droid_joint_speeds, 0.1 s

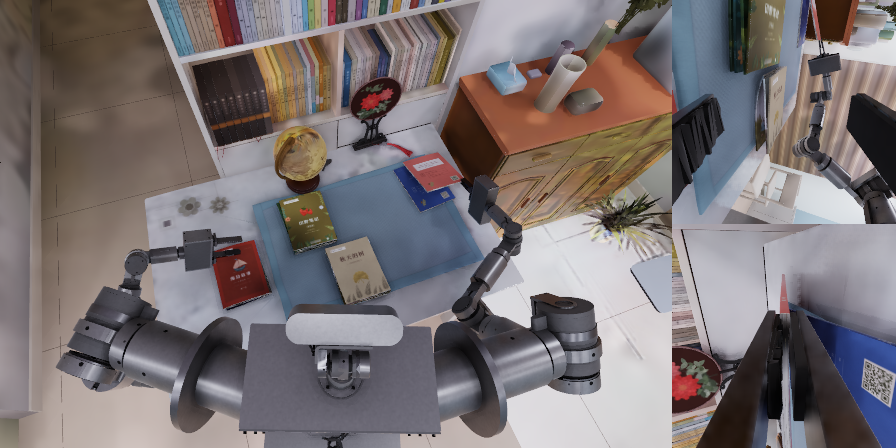R joints 121 -85 -32 -73 37 61 13, 721 -490 93, 88 32 -36, -35 -9 -93, 4. L joints 90 68 -99 -113 -75 71 -44, 397 333 158, 30 -91 -29, 20 -24 95, 67. Camera -146 24 1358, 47 -1 -88, 1 -100 2

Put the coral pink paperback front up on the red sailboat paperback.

[0.01, -0.01, -0.02, -0.04, -0.04, 0.00, 0.03, 1.00, 0.00, 0.00, 0.00, 0.00, 0.00, 0.00, 0.00, 0.31]
